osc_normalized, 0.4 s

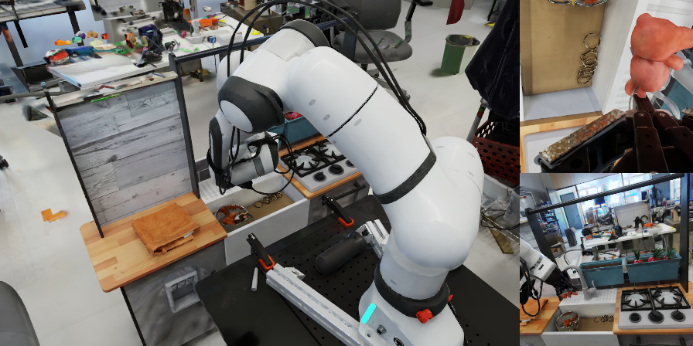R 657 -27 246, 41 -28 -87, 90 25 34, 1. Camera -240 464 1072, 66 -39 -64, -51 -86 0

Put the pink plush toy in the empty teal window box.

[0.200, -0.435, 0.453, 0.128, -0.061, -0.074, 1.00]
